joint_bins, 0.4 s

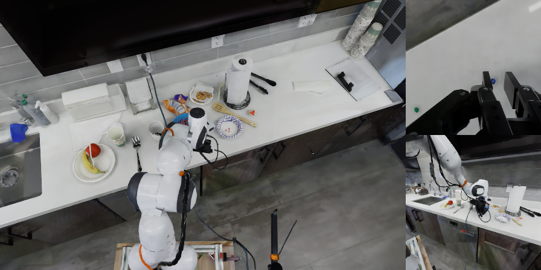R joints -2 17 -11 -119 4 136 -6, 562 -133 48, -3 -1 -100, 18 98 -2, 21. Camera -52 -147 1360, 47 -1 -88, -1 -100 0

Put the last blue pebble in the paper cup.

128 131 128 127 129 132 129 60
